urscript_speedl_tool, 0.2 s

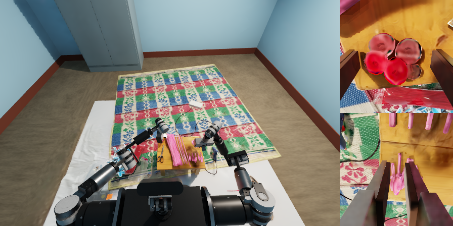R 228 1075 553, -2 98 21, -100 0 -9, 11. L -108 1153 660, 0 100 0, -11 0 -99, 56. Camera 1432, -2 76 65, 100 3 0

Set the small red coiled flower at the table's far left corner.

speedl(in_tool([0.000, 0.000, 0.000, 0.00, 0.00, 0.00]), a=5) # right
rq_move(217) # right
speedl(in_tool([0.000, 0.000, 0.000, 0.00, 0.00, 0.00]), a=5) # left
rq_move(62) # left
